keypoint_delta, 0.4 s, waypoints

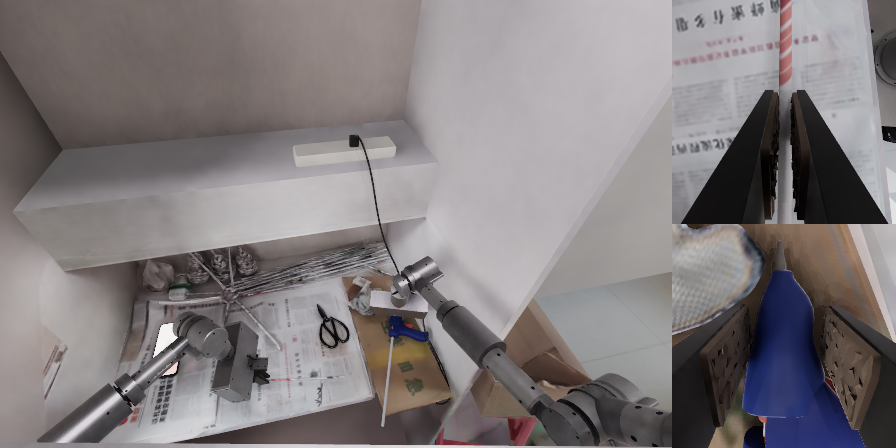R 192 864 534, 14 94 33, 98 -8 -18, 35. L -178 833 331, 34 94 5, 4 3 -100, 5. Base. Camera 900, 1 68 74, 100 -1 0

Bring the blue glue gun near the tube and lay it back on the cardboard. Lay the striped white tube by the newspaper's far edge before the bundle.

R501491500534498495466504507 L503495512499500512499499503 B500500500
